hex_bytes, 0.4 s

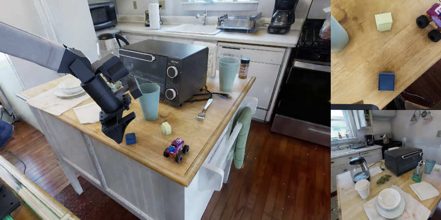R -173 379 461, 38 92 11, 27 1 -96, 74. Camera 423, -3 54 84, 100 5 0

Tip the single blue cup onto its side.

91D67F7C399DC606AA006
